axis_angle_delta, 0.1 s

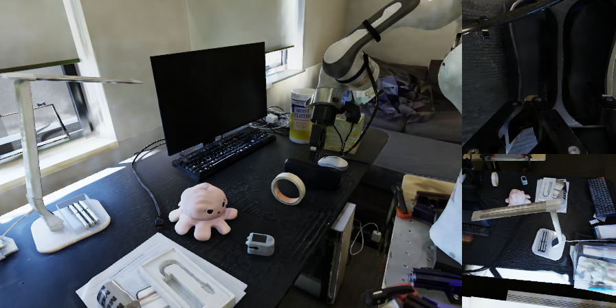R 382 -186 82, -2 58 -82, -5 81 58, 45. Camera 155 610 496, 50 -74 -44, -84 -54 -5

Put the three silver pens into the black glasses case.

position: -0.2 0.6 5.0; rotation: -1.00 -0.06 -0.04 10.1; gripper: 4.5
